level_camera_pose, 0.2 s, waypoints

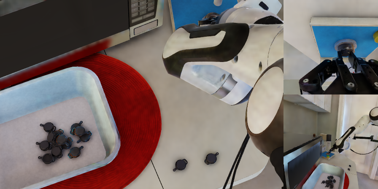R 187 886 668, -6 75 66, -100 1 -10, 22. Camera 954, 0 88 47, 100 0 0
R547721417494575566400501490022

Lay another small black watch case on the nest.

R545721421495573568400501492012
